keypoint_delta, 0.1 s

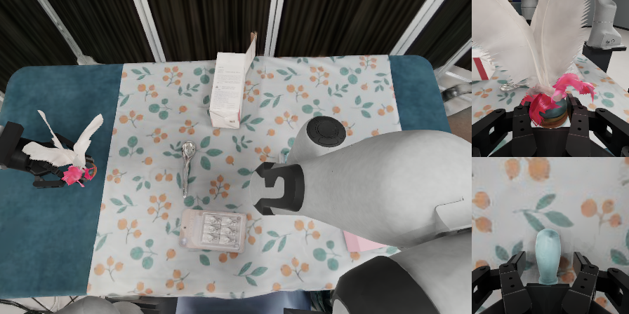R 159 818 241, 0 100 0, -100 0 2, 60. L -370 708 244, 93 32 -16, -17 0 -99, 40. Camera 844, 0 93 36, 100 0 0

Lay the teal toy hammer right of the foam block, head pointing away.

R515461506525500481475500478 L500500500507500540493500461
